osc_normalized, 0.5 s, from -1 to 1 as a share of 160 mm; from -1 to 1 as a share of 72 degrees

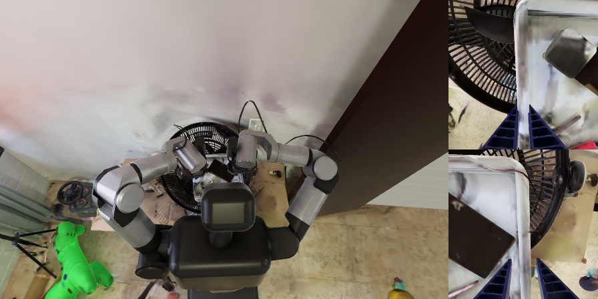R 315 -102 378, 18 2 -98, 9 -100 0, 31. L 303 106 376, 17 2 -99, 11 -99 0, 13. Camera -152 6 1390, 51 -3 -86, -4 -100 2

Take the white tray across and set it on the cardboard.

[0.000, -0.002, -0.003, 0.002, 0.004, 0.000, 1.00, -0.001, -0.003, 0.002, 0.000, 0.000, 0.000, 0.50]
